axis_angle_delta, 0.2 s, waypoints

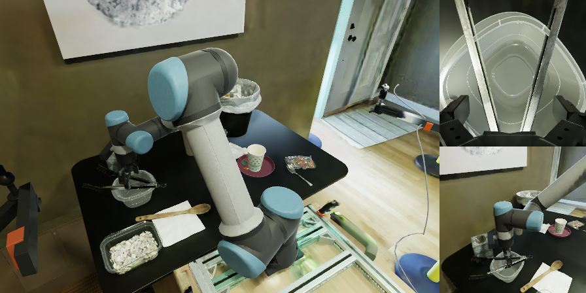R 516 326 115, 0 0 -100, 82 -57 0, 85. Camera -355 387 852, 72 -39 -58, -47 -88 1

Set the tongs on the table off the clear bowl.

position: 0.0 0.0 -1.2; rotation: 0.01 0.19 0.98 0.6; gripper: 8.5
